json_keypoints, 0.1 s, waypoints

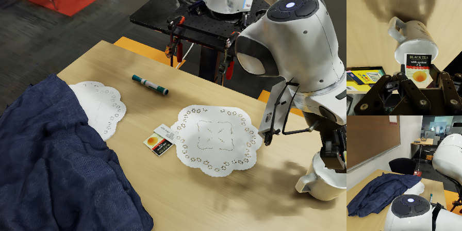R 509 458 129, -5 55 -83, -100 -8 0, 52. Camera 942 304 619, -57 -31 -76, -48 88 0
{"arm": {"points": [514.8, 391.3, 228.6, 545.1, 460.6, 128.7, 473.6, 455.0, 128.9]}}

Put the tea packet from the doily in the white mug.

{"arm": {"points": [514.8, 392.4, 215.2, 540.4, 460.7, 114.9, 478.5, 456.2, 115.3]}}
